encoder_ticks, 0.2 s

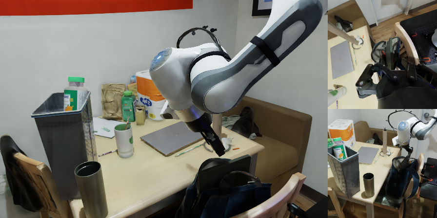R joints 78 -15 -52 -143 -43 109 -21, 387 53 243, -1 -54 -84, -95 26 -16, 74. Camera -45 495 612, 79 -48 -37, -53 -85 -4
2932,1876,1455,418,1555,3288,1806,74

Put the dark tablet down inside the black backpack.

2940,1848,1473,437,1565,3244,1804,88
